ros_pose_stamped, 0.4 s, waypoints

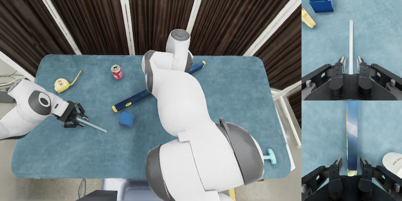R 680 -118 59, 0 1 -100, -86 -51 0, 44. L 438 327 24, -19 -47 -86, -93 36 1, 28. Camera 251 -23 853, 35 0 -94, 3 -100 1
right_pose: {position: {x: 0.6801, y: -0.1178, z: 0.0595}, orientation: {x: -0.869, y: 0.496, z: 0.003, w: 0.003}}
right_gripper: {position: 0.0436}
left_pose: {position: {x: 0.4382, y: 0.3266, z: 0.0240}, orientation: {x: 0.546, y: -0.796, z: 0.145, w: 0.216}}
left_gripper: {position: 0.0285}

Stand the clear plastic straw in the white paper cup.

right_pose: {position: {x: 0.6392, y: -0.1749, z: 0.1349}, orientation: {x: -0.869, y: 0.496, z: 0.004, w: -0.001}}
right_gripper: {position: 0.0846}
left_pose: {position: {x: 0.4379, y: 0.3258, z: 0.0230}, orientation: {x: 0.545, y: -0.798, z: 0.147, w: 0.213}}
left_gripper: {position: 0.0115}
